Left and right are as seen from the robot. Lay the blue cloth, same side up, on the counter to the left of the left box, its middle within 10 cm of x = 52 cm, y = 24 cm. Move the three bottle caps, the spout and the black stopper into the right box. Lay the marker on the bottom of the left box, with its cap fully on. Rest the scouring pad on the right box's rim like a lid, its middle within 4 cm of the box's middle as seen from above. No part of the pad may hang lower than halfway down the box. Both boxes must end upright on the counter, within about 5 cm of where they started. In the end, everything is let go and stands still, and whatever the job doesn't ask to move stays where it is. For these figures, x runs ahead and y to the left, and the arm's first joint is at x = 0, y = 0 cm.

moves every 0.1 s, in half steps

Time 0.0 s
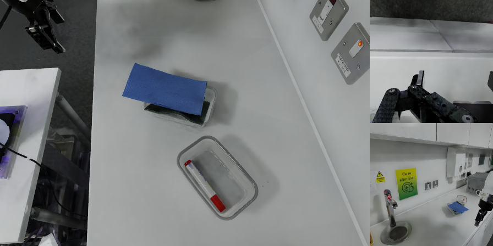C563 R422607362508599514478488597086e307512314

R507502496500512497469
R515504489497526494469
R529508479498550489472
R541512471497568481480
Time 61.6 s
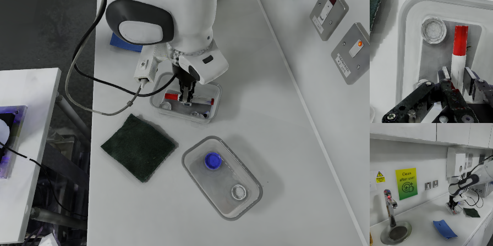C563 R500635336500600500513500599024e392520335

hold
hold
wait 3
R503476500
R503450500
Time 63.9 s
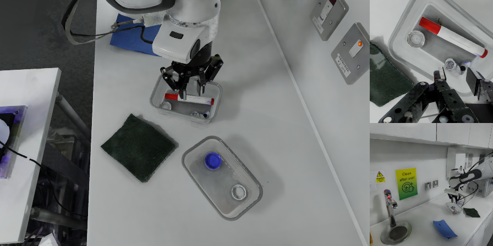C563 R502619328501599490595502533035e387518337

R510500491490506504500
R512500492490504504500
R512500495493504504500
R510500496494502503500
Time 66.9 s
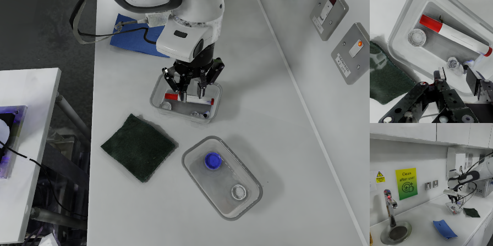C563 R502621328498599485595506530035e389520339

R511582503
R516580499
R519574497
R520560495
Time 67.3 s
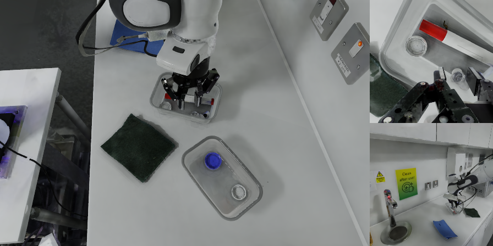C563 R501630328498599484595507531035e391521340

R522550494
R523534495
R521524497
R523518495
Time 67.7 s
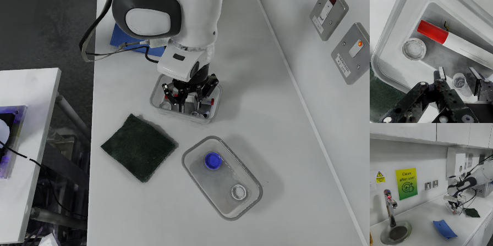C563 R501634327498599483595508531035e393523341

R525518491
R527518489
R530518489
R534516490
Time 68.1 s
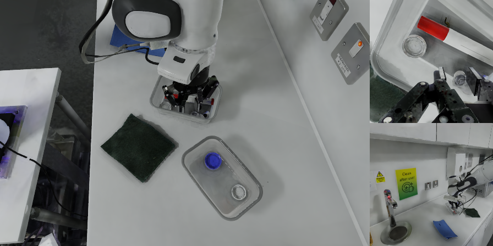C563 R501634326498599484595507531035e393523341

R537516493
R538516498503492497500
R541516501503484497500
R542516502503478497500
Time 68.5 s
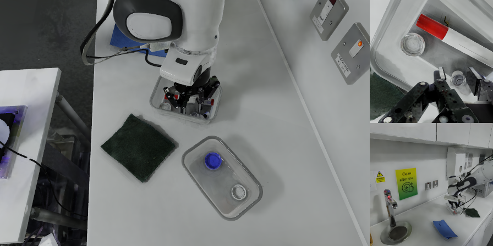C563 R502634326498599484593507536035e393523341

R541514503502476496500
R540514502502476496500
R537514502502476496500
R533514500502478496500
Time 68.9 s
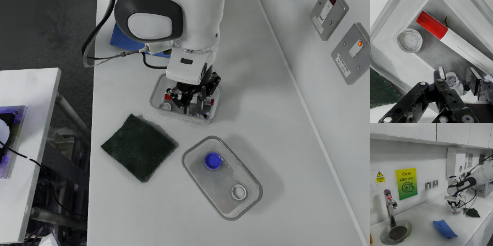C563 R504634327500599485588507548035e394523340

R531514499502478496500
R527514497500486497500
R524512494500492497500
R523512493
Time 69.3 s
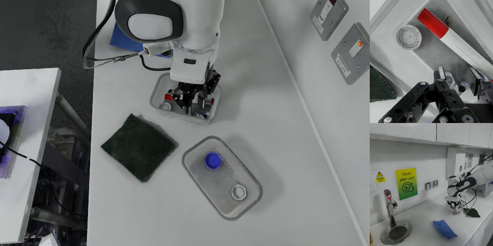C563 R505635328501599485584507554035e394523340

R523512493
R523512493
R523512493
R522512494
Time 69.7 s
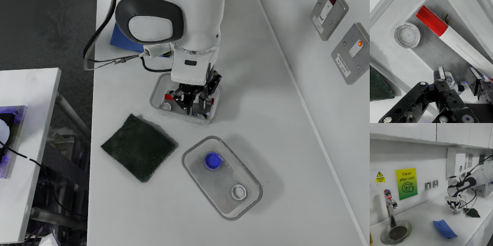C563 R506635328502599486584506555035e394524340

R517510495
R513506499
R510502502
R506498503
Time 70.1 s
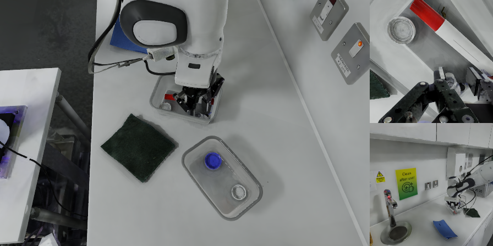C563 R508636327503599485584506555035e396525340

R501498504
R497498503
R496498501
R496498501
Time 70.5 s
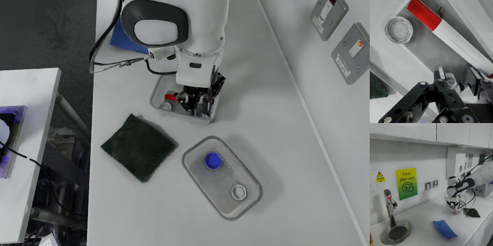C563 R508636327503599485584505555035e396525340

R496498501
R496498501
R494498500
R494498500
R494498500
R494498500
R494498500
R494498500
R494498500
R494498500
R497498500
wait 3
R496496498499496501500
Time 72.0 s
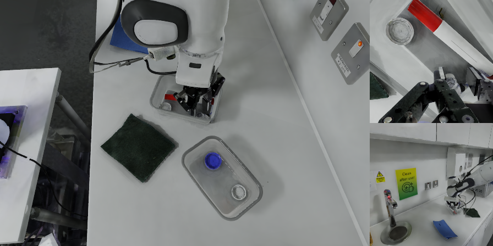C563 R508636327503599485584506555035e396525340

R494494497498492504500
R493496495497476503500
R494496497499460501500
R492498494497452500494
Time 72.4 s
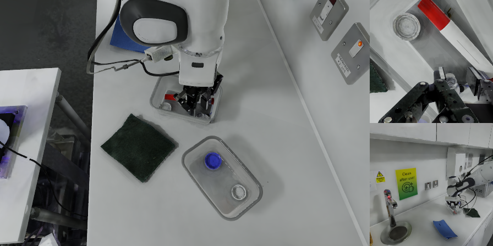C563 R507636327502599486576507565034e395525340

R488500492499450499494
R492502494499464496500
R495502494497478494500
R499500496497488494470
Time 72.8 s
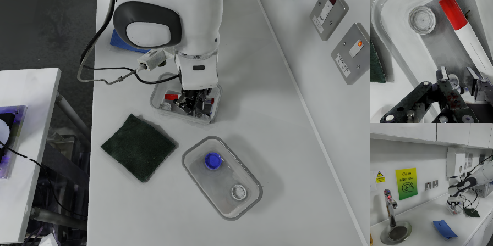C563 R506635327504599488564507576028e394523339

R500502497496492496470
R503502497496494496473
R504502496496496496482
R503502497497498494492
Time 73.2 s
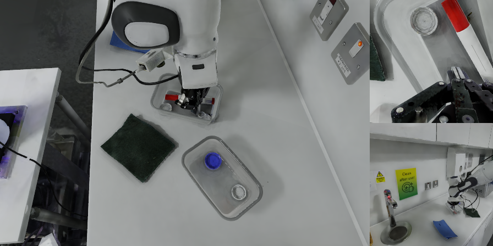C563 R506635327505599487562507578000e394523338

hold
hold
hold
hold
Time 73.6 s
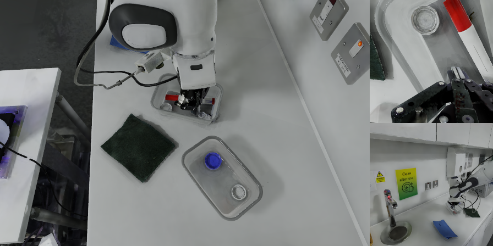C563 R506636326507599486562507578000e393522338

hold
hold
hold
hold
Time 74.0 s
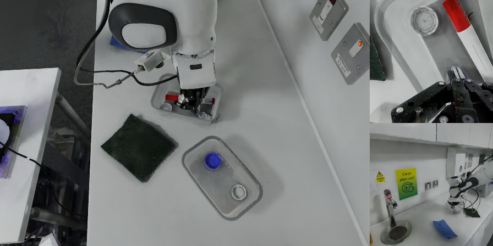C563 R506635326507599486562506578000e393522338

hold
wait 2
R501502499499500501517
R501502499499500501517
R501502499499500501514
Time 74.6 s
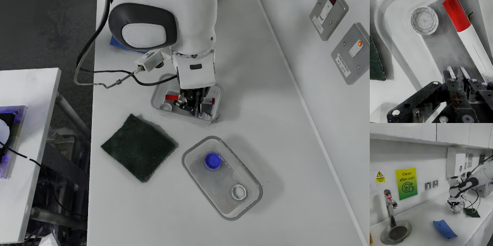C563 R506635326507599486563507578014e393522338

R500502500499500501506
hold
hold
hold
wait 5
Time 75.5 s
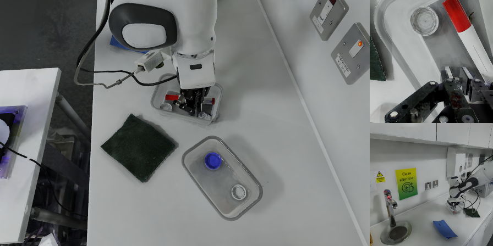C563 R506636326507599486562507578017e393522338

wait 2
R503498497
R504498499
R504498499
R504498499
R503500497
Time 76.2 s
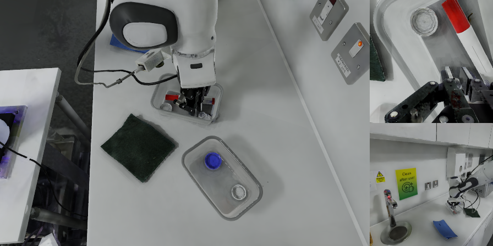C563 R506636327506599486562507578017e393522338

hold
hold
hold
hold
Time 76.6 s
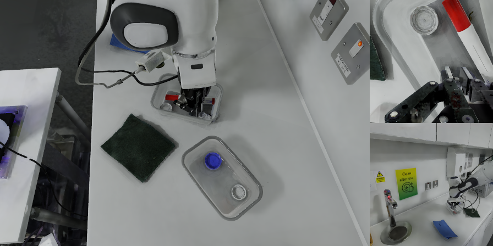C563 R506636326506599485563508578017e393522338

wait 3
R500476500
R500454500
R500436503501510499515
R496424504503522500515
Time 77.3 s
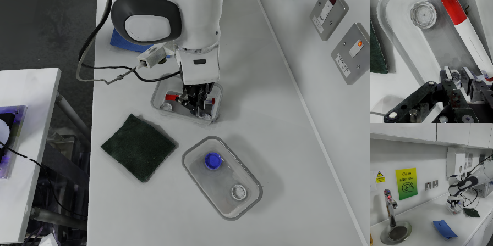C563 R507631326506599485565508576024e393522338

R493428507504544499513
R491438508504562499500
R491450508503570497500
R492460510503570497500
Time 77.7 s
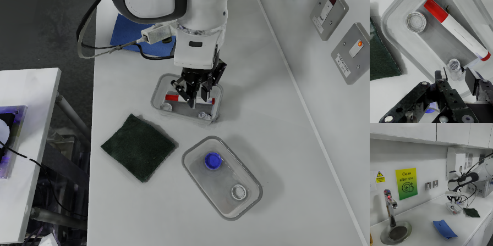C563 R507622326502599484584507553033e391521338

R494470511503558497500
R498480510504546499500
R500490508504530499500
R500498508504516499500
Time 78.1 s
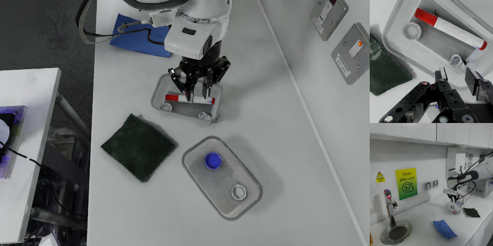C563 R506618326500599483594506534033e391521339

R501504510506508500500
R501506510506504500500
R501504510506504500500
R502504509506502500500
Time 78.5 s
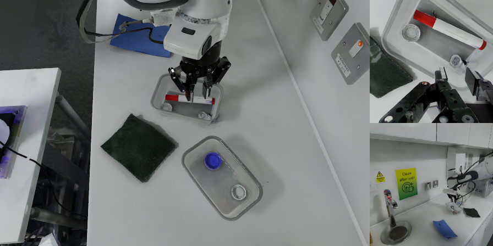C563 R506619327499599484595506532033e391521339

R501502507
R501502504
hold
hold
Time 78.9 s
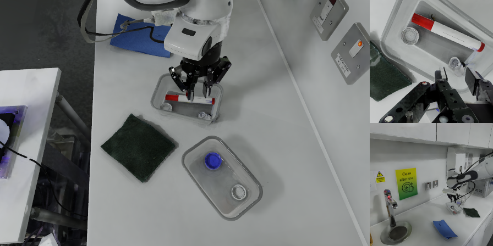C563 R506619327499599485595505531033e391521339

hold
hold
R506522497502488496500
R510544496503478494500
R515566492505472490500
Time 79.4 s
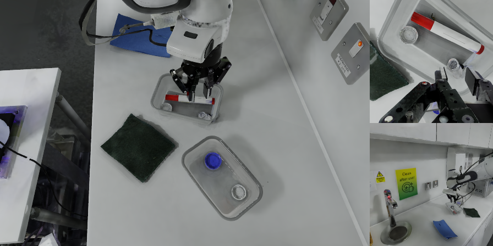C563 R507621328500599486593505537033e392522340

R515582489503470489500
R511580488503478492500
R506570492503486492500
R503552497505492493500
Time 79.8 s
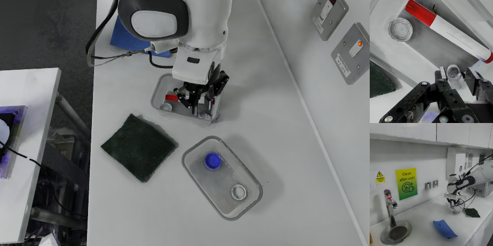C563 R509631326504599486589503545033e395524340

R503540500505496493500
R501524501504498496500
R501514504504498496500
R501506504503498494500
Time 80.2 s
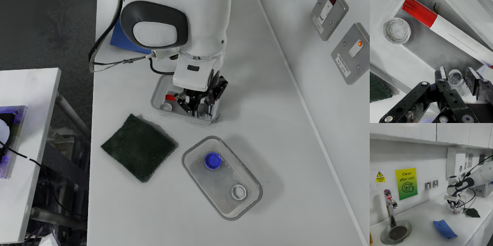C563 R509635325504599486589503546033e396526341

R501504504503498494500
R501504504503498494500
R501504504503498494500
R499504501504498496467
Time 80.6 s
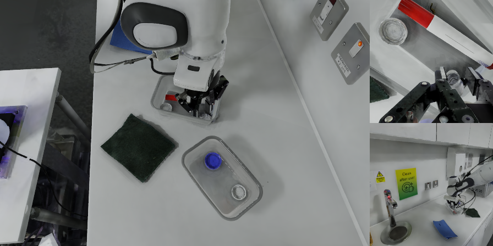C563 R510636326505599487588502547033e396526341

R494502500503498497467
R494498500501500499470
R493494501501500499478
R491494502500500500478
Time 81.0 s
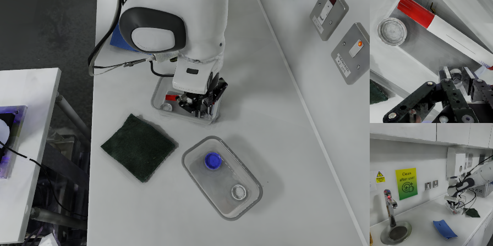C563 R510637326507599488588500547022e396525340

R494494503500500500478
R497496500
hold
hold
